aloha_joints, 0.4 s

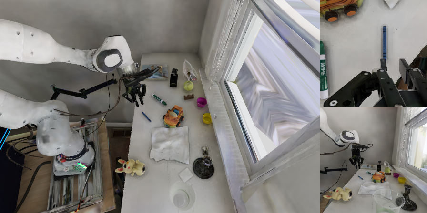R joints 3 -30 21 -151 -16 123 -79, 374 83 80, 15 -36 -92, -93 -37 0, 26. Camera 311 -471 720, 19 60 -77, 95 -31 0
[0.058, -0.522, 0.373, -2.642, -0.278, 2.144, -1.387, 0.30]

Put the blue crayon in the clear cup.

[0.051, -0.507, 0.391, -2.630, -0.318, 2.142, -1.366, 0.29]
